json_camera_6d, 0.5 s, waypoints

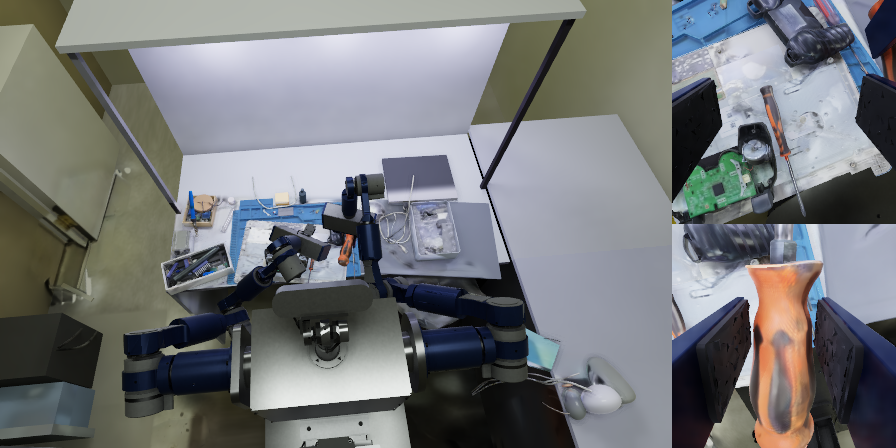R 41 57 1293, 2 51 86, 96 23 -15, 32. L -69 54 1245, 23 1 97, 90 37 -22, 70. Camera 1258, -1 -50 -86
{"right": {"position": [0.041, 0.057, 1.293], "rotation": [0.272, -0.832, 0.483, 0.962, 0.226, -0.151], "gripper": 0.032}, "left": {"position": [-0.069, 0.054, 1.245], "rotation": [0.361, -0.930, -0.075, 0.904, 0.369, -0.216], "gripper": 0.070}}

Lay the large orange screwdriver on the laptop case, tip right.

{"right": {"position": [0.017, 0.049, 1.293], "rotation": [0.373, -0.803, 0.465, 0.928, 0.315, -0.201], "gripper": 0.005}, "left": {"position": [-0.038, 0.069, 1.229], "rotation": [0.357, -0.931, -0.073, 0.906, 0.364, -0.216], "gripper": 0.070}}
